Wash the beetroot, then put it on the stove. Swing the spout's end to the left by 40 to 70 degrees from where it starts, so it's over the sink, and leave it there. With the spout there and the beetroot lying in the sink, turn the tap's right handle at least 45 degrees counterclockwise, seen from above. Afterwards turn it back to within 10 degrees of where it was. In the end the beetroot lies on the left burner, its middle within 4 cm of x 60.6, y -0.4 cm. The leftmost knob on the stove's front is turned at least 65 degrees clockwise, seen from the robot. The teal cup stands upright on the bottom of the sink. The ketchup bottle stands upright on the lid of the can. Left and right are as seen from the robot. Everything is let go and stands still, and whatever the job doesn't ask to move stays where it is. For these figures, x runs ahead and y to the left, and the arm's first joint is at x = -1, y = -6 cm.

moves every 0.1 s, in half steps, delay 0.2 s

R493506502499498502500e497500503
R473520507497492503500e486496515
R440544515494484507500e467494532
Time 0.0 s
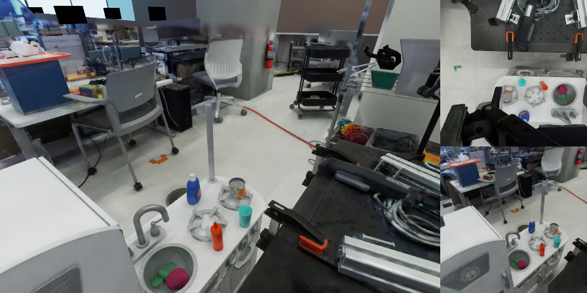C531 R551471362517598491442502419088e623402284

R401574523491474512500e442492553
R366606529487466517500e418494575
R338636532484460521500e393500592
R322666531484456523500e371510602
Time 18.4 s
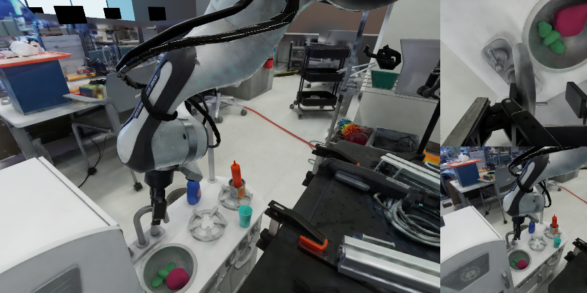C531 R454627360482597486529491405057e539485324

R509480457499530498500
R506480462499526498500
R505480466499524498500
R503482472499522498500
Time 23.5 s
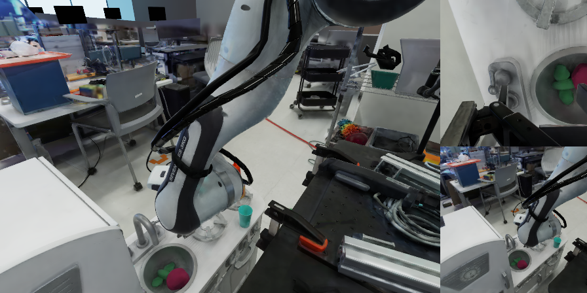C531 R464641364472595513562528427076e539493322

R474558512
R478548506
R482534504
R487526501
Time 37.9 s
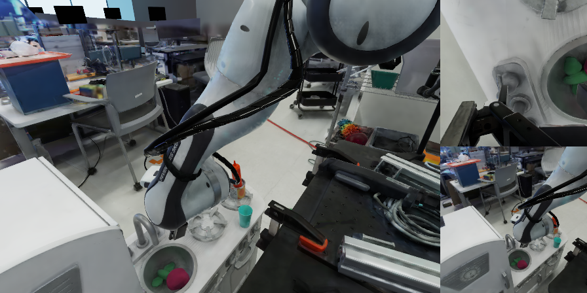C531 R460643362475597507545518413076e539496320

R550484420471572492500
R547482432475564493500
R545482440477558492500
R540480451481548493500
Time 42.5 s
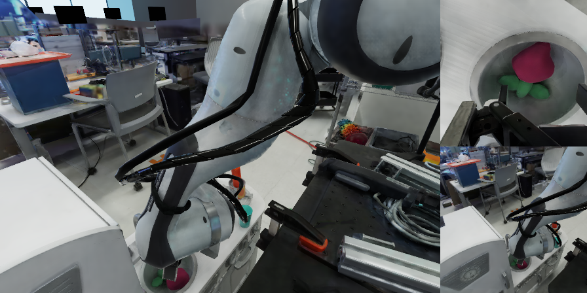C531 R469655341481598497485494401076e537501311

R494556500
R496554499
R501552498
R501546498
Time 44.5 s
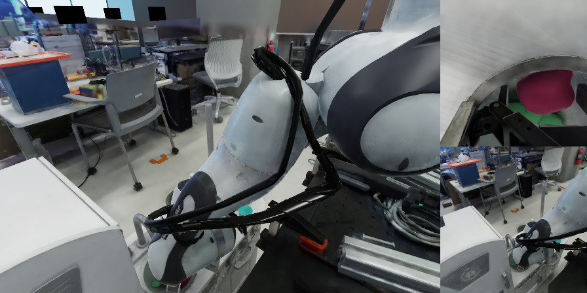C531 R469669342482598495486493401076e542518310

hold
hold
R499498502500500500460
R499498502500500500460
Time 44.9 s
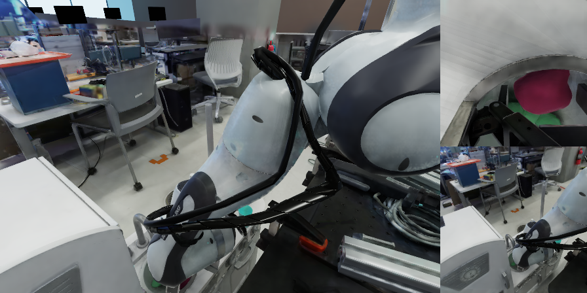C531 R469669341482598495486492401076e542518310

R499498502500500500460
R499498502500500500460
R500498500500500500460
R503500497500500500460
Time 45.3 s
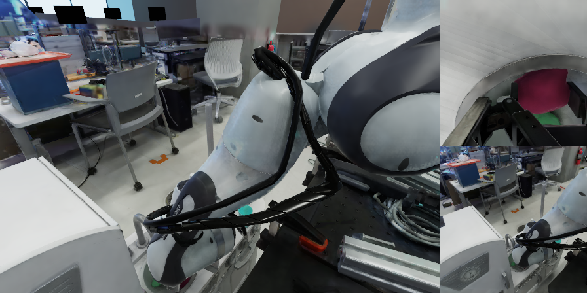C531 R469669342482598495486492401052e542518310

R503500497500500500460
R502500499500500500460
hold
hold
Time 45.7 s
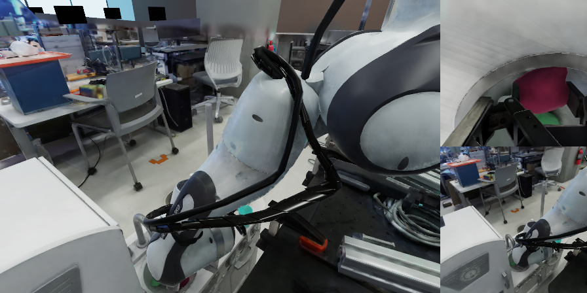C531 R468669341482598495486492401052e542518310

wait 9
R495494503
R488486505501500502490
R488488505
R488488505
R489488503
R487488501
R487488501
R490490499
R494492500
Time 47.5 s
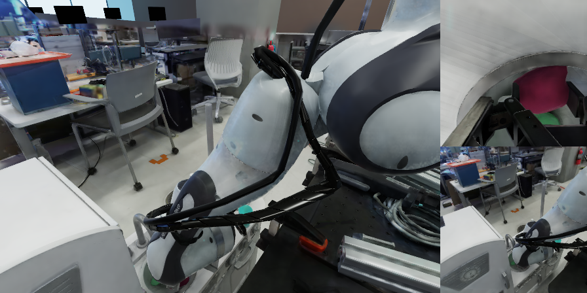C531 R468668342481598495486492401052e542517310

R498496499
hold
hold
hold
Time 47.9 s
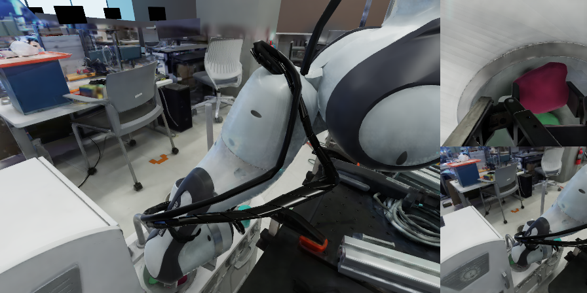C531 R467667342481598495486492401052e542517310

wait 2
R501484498
R502466499
R505450497
R509438496
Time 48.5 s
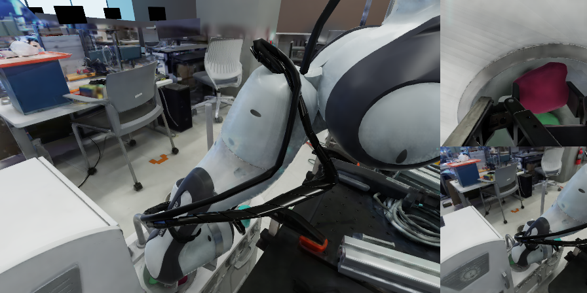C531 R467666342480598496487493401052e541514311

R515422498
R523410500
R531410506
R538412514
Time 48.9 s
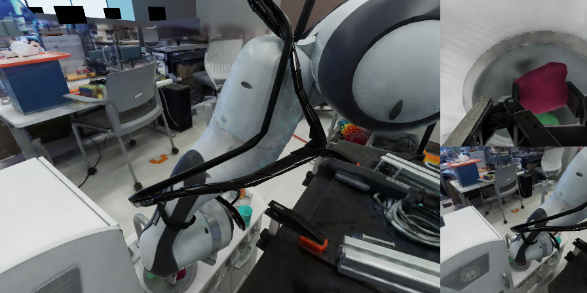C531 R467658342479598497487494401052e538505312

R546428531
R550442546
R557460573
R562470593
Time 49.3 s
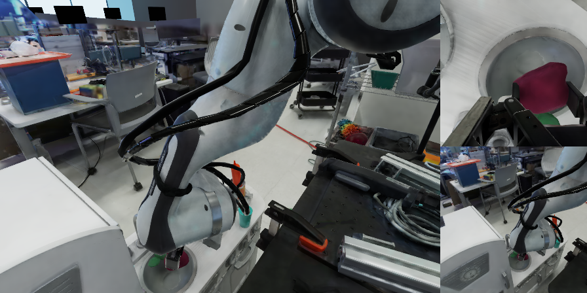C531 R471647345480598496487494401052e537492317

R566476611
R566480617
R558482611
R552482599
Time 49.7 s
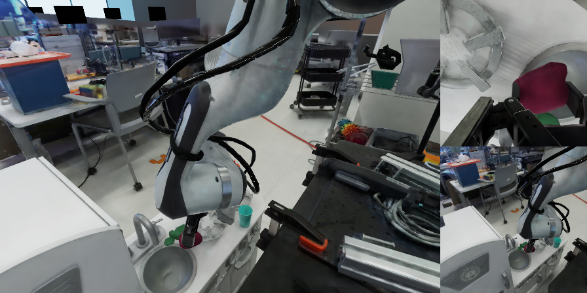C531 R481643361481598497486494401052e541487327

R541486579
R532488566494498498490
R523498547494498498490
R517508538
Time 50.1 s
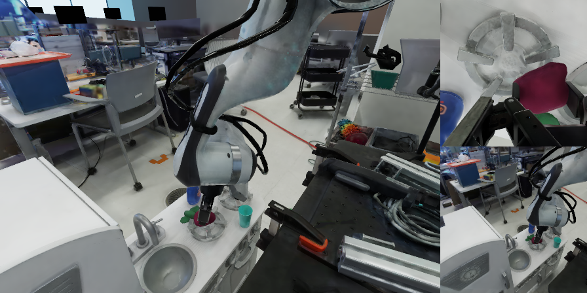C531 R489641376480598497485494401052e545485335

R510528525
R504544518
R498554514
R494560515
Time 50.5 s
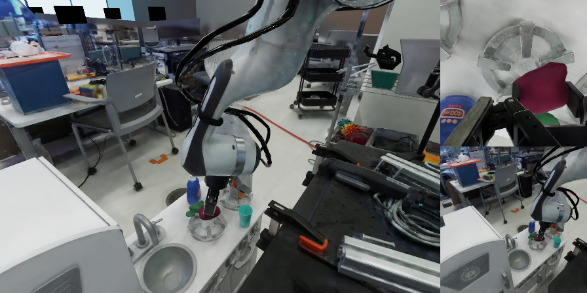C531 R491641379481598496486493401052e547485338

R493556517
R491550518
R491540518
R491530518
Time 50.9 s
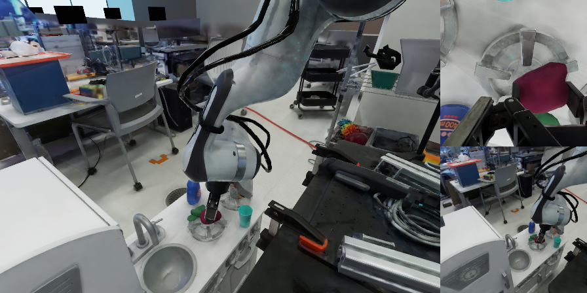C531 R492646379481598496486493401052e548489338

R493524519
R493520517
R493520517
R496520515
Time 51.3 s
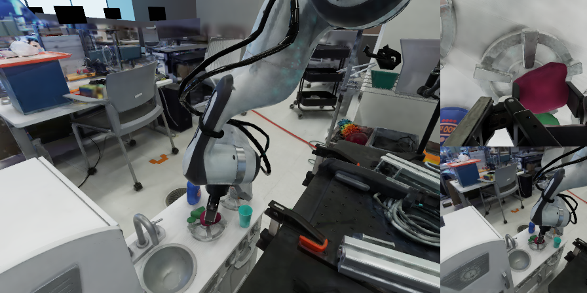C531 R491647379480598496486493401052e548491338

R493518517
R490512514
R489504511
R490498506
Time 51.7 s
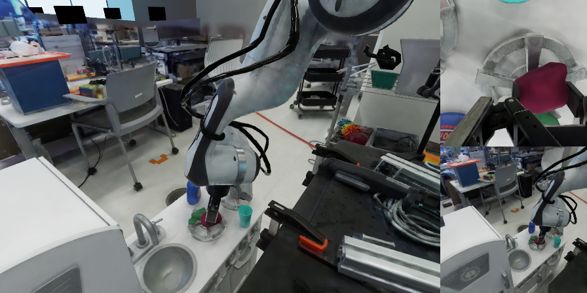C531 R492650380482598495487492401052e548493338

R495496503
R498496499
hold
R503498497
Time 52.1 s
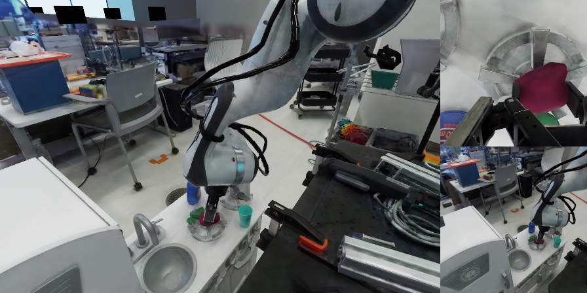C531 R490650382481598495486492401052e548495338

R503498497
R503498497
R503498497
R503498497
R503498497
R503498497
R503498497
R502498499500500500519
R502498499500500500519
R501496498500500500519
R500496500500500500513
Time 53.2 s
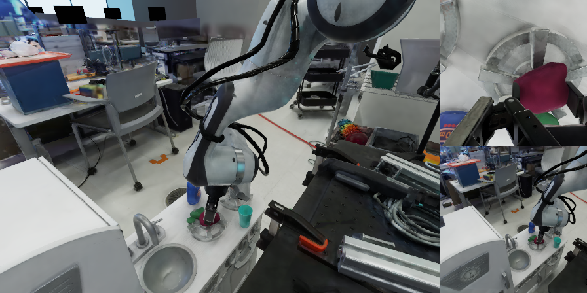C531 R491650381481598495486492401058e548495338

R498496499
R498496499
R498496499
R498496499
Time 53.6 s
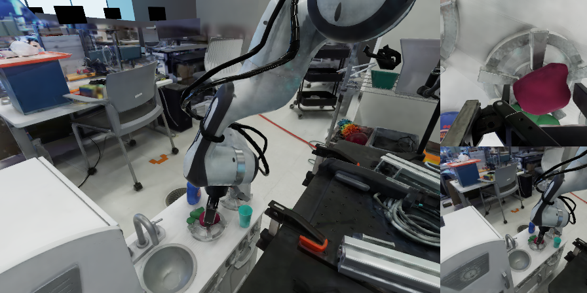C531 R491650381481598495486492401071e548495338

R500496500
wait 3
R504480501
R508460502
R514436504
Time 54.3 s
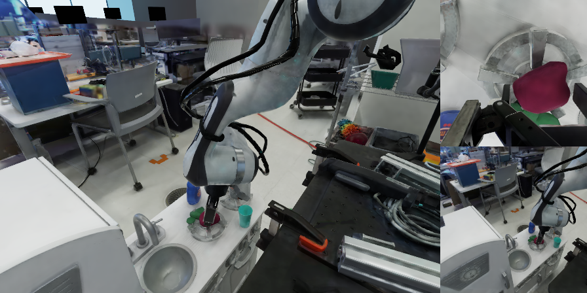C531 R491649381481598495486492401071e548493338

R519416507502498501500
R530418506502492501500
R538426506501486502500
R553448504501474502500
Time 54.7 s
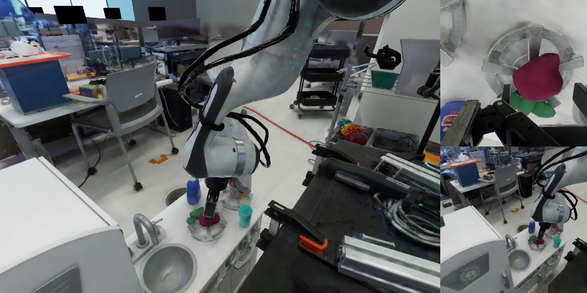C531 R492642382481598495486493401071e548487339

R562468502503464505500
R574484503503452505500
R584492504505442505500
R585494506506436508500
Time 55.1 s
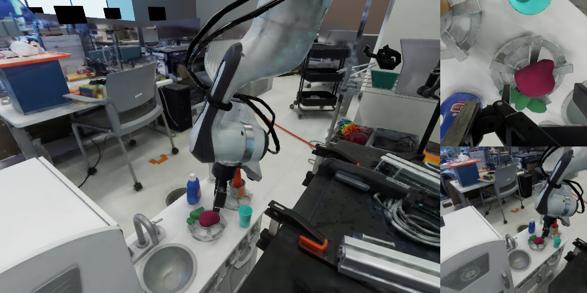C531 R500635382483598493502494400071e552476344

R581494507506436508500
R571492506506442508500
R560492508506446508500
R544492506504456507500
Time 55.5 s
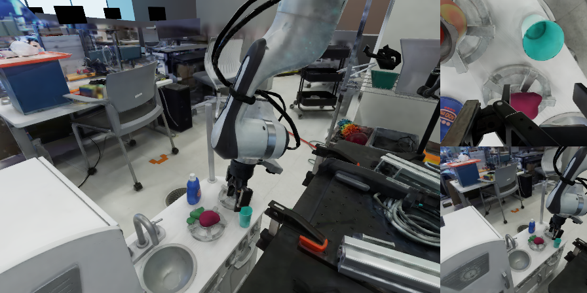C531 R514635383484598490533496406071e560473351

R533492507504462507500
R519492507504472507500
R511494507504480507500
R502494509504488507500
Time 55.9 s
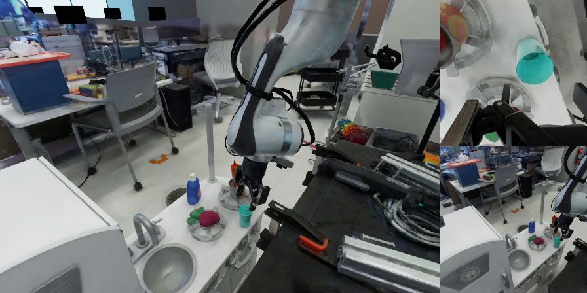C531 R522635382485598487551497414071e566471356

R495496509503494505500
R493496511503496505500
R493498512503496505500
R493498512503498505500
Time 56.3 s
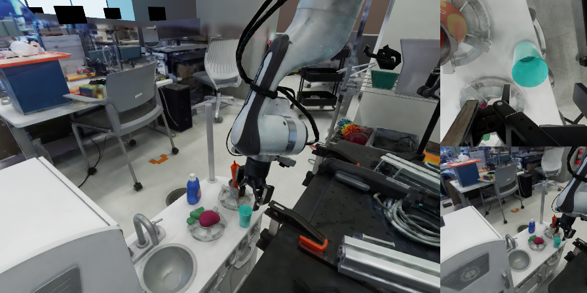C531 R523634382485598487554497416071e568471357

R493498512
R495498511
R497500510
R498502506
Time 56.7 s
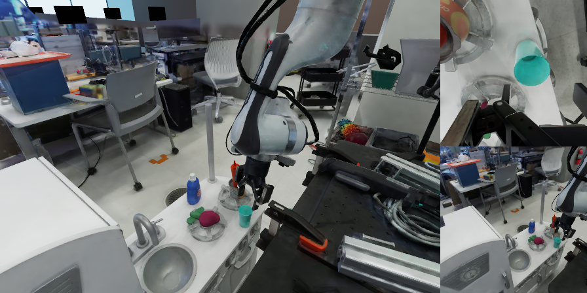C531 R522634383484598488555499417071e568471357

R499502504
R498504501
R498504499
R498504499
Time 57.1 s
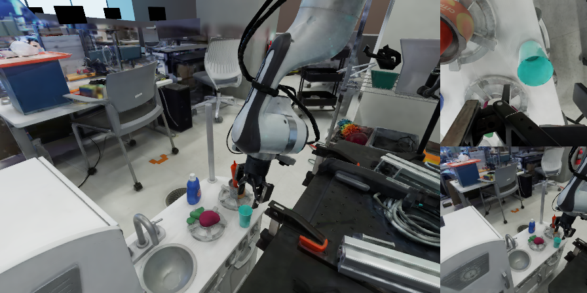C531 R522633384483598488555500417071e569471358

R498504499
R500504500
R500504500
R500504500
R500504500
R500504500
R498522499
R498540499
R496558501
R493570502
R493570504
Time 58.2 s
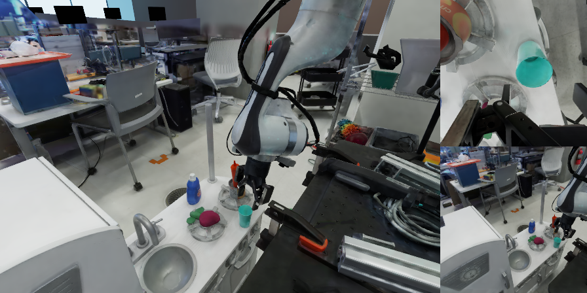C531 R522636383483598488555499417071e569474358

R492564506
R492548508
R491536510
R491522510
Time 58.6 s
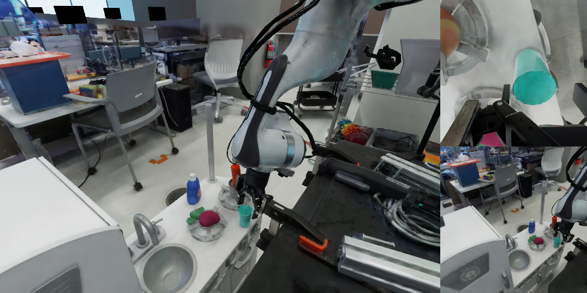C531 R522645382483598487555499416071e569481358

R491512510
R494506509
R494504507
R495504505
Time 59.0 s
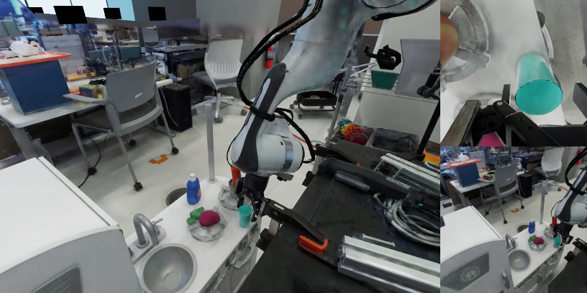C531 R522647383482598488554499416071e569484358

R495504503
R498504501
hold
R503502503
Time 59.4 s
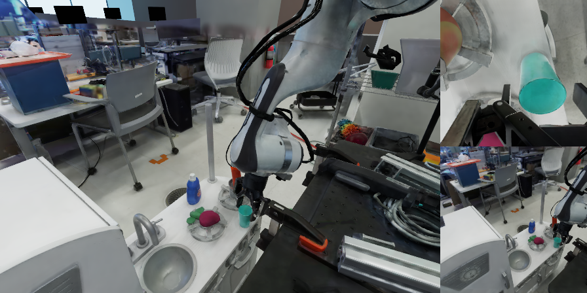C531 R521647383482598488555500416071e568484358

R503502503
hold
hold
hold
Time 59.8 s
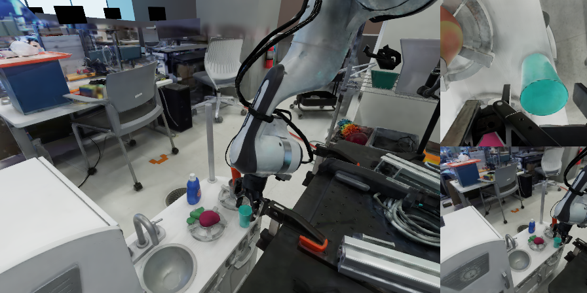C531 R521648383483598489555500417071e568485358

hold
hold
R501498498498500499460
R501498498498500499460
R501498498498500499460
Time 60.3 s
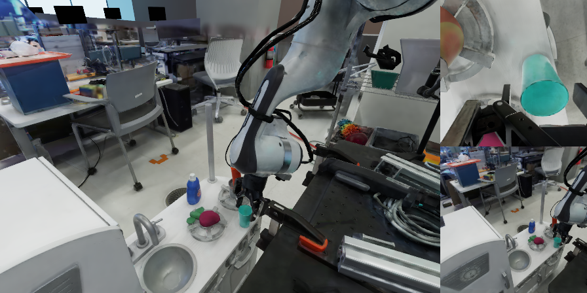C531 R521648383483598489555500417068e568485358

R501498498500500500460
R501498498500500500460
R501498498500500500460
R501498498500500500460
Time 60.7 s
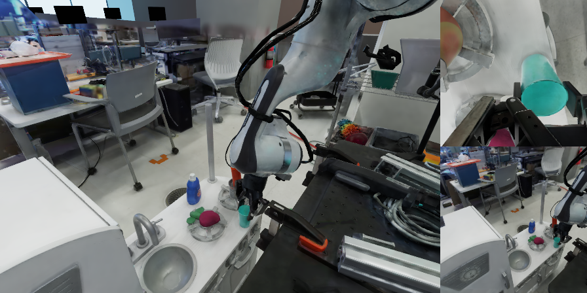C531 R521648383483598488555500417049e568485358

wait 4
R501478498
R501458498
R499434498
R497414495
R490412485498504499490
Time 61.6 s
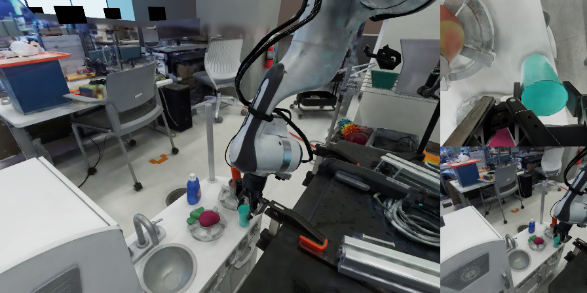C531 R521646384483598489556500417049e568482358

R482420473498506499490
R466442456496512499490
R451460442496516499490
R428478427498520499490
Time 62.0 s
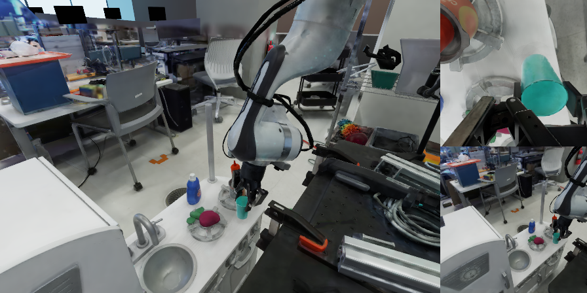C531 R518636383482598489556501417049e566475356

R410488418498524499490
R388496408501528498490
R370500405502532499490
R362504412506532500490
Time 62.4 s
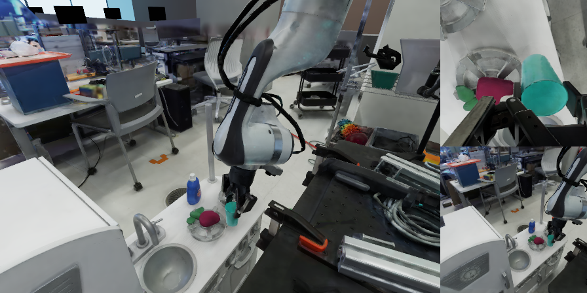C531 R506635370482598487548498413049e557473348

R363510418506532502490
R376516430506530502490
R389522442506530502490
R406528456506528502490
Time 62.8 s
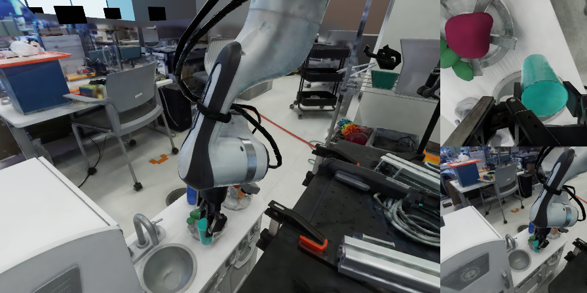C531 R484633353482598490537497407049e545475334

R416532465504524501490
R430546475502520501490
R440558484500518500490
R451582497499514502490
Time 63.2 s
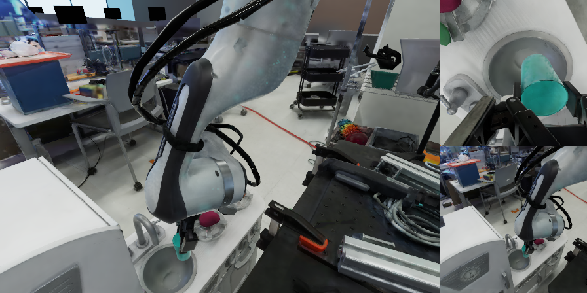C531 R471635344481598494528500404049e538480321

R459602506499510502490
R468610512499508502490
R474612514501508502490
R478600513501506502490
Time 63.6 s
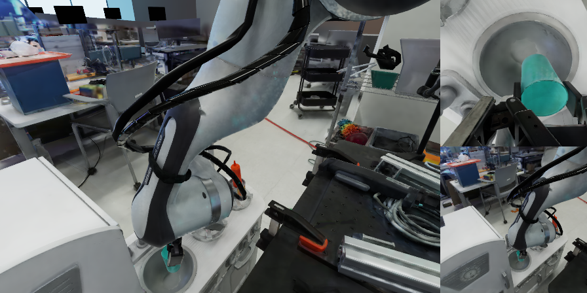C531 R466645342481598494525499403049e536491315

R480586511501506502490
R483566510
R485552510
R487540511
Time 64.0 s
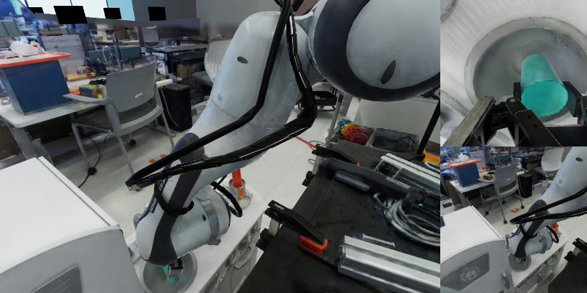C531 R465657342481598494524499403049e538505313

R489534511
R493524511
R495518509
R498514508
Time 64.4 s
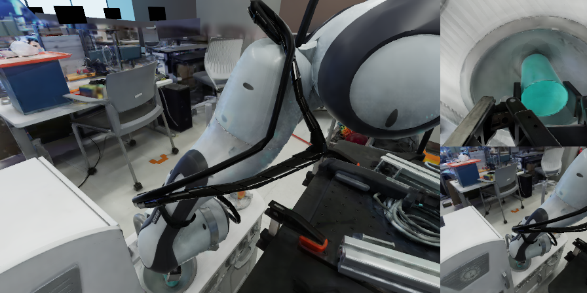C531 R464661342480598495523499403049e540510312

R500512508
R500512508
R502510507
R503508505
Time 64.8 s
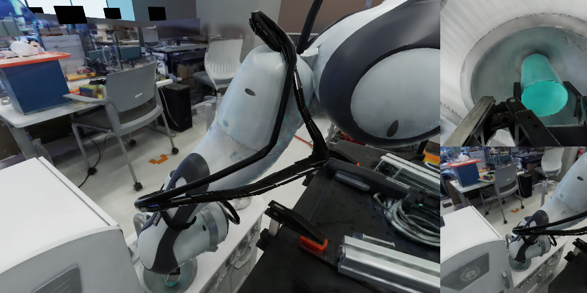C531 R463662343480598495523499403049e540512312

R501504502
hold
hold
hold
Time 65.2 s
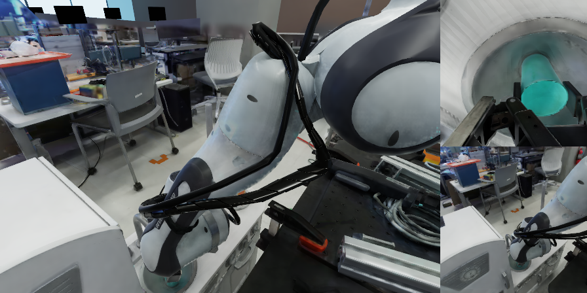C531 R463663343480598495522500402049e541514312

hold
R502500501500500500518
R502500501500500500518
R502500501500500500518
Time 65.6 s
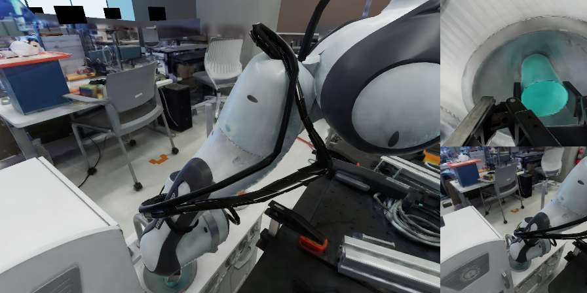C531 R463663343480598495522500402049e541514312

R502500501500500500512
hold
hold
hold
